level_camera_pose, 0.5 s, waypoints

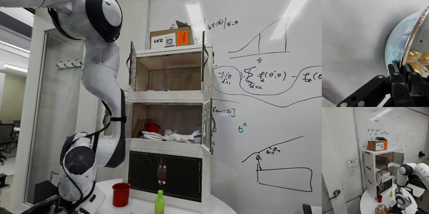R -303 356 599, -31 76 58, -44 -65 62, 9. Camera 423, 0 -8 100, 100 -4 0
R424589400469576558456435562009

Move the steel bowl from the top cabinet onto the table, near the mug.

R425589396470578555455437564000
